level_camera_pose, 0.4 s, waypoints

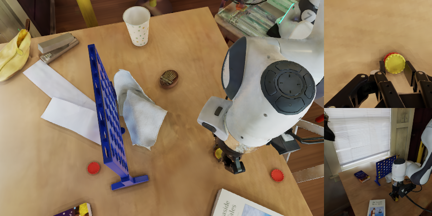R 154 568 141, 0 100 0, 24 0 -97, 35. Camera 587, -1 90 44, 100 1 0
R538642285500600500524500403035

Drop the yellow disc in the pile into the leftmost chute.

R538642285500600500524500403000
